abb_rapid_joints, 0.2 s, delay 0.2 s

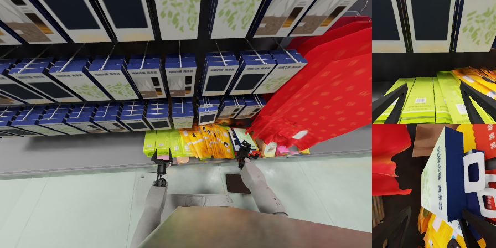R joints 7 -17 7 67 -118 20 7, 531 -408 129, 83 -36 -43, -42 12 -90, 81. L joints -23 4 -4 -81 2 -41 -5, 443 223 247, 99 1 14, 1 -100 0, 89. Torso joints -585. Base. Camera 160 60 1038, 54 0 -84, 0 -100 0
T_ROB_R: MoveAbsJ [7.3,-16.7,7.0,66.9,-117.8,19.6,7.1], vmax, fine, tool0;
T_ROB_R: g_MoveTo 81.5;
T_ROB_L: MoveAbsJ [-23.3,4.2,-4.0,-81.0,2.2,-40.7,-4.8], vmax, fine, tool0;
T_ROB_L: g_MoveTo 89.4;
Set_torso [-585.0];
Set_base [0.0,0.0,0.0];

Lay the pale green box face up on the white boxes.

T_ROB_R: MoveAbsJ [6.8,-19.6,6.5,72.5,-117.8,20.3,-14.4], vmax, fine, tool0;
T_ROB_R: g_MoveTo 85.8;
Set_base [-0.1,-0.2,0.0];
